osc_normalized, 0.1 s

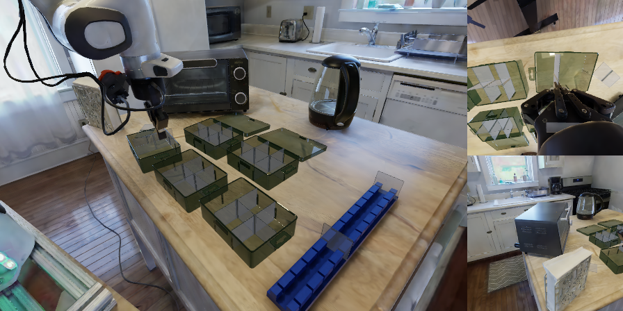R 412 -68 74, 6 2 -100, 44 90 4, 2. Camera 9 -560 384, 71 45 -54, 52 -85 -4

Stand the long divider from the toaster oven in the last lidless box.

[0.000, 0.000, -0.004, 0.000, 0.000, 0.000, 1.00]
